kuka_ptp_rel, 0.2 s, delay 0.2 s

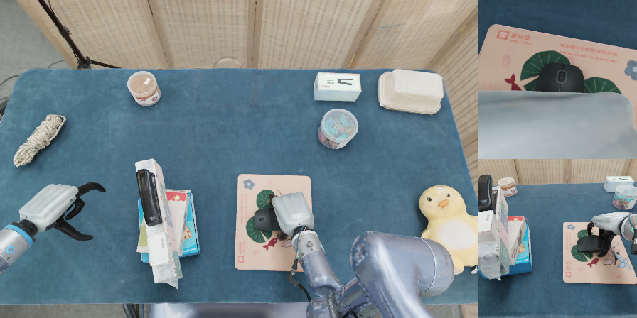R joints 82 -97 -20 -101 -10 77 -20, 375 -118 15, -9 49 -87, 98 19 0, 79, tips -33 78 131, -43 141 146, -43 71 94, -50 77 71, -59 81 52. L joints -20 -56 -16 -92 95 36 -23, 362 321 118, -6 -54 -84, 100 -7 -3, 99, tips -12 67 141, -5 153 151, 13 75 101, 26 80 83, 41 83 71. Camera 230 -24 836, 36 1 -93, 2 -100 -1

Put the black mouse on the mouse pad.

R: PTP_REL {A1 1.12, A2 2.29, A3 0.43, A4 -2.85, A5 0.49, A6 0.28, A7 -0.35}
R: GRIP(85.8)
L: GRIP(104.1)
